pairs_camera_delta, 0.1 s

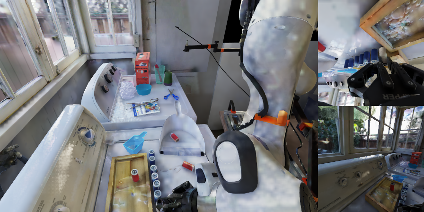R 11 289 459, -60 42 68, -51 46 -73, 19. Camera 558, 0 -84 -54

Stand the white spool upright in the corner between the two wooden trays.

position x=-5 y=+3 z=+3 rotation rx=+1.1 ry=-0.6 rz=+0.9 grip=-19
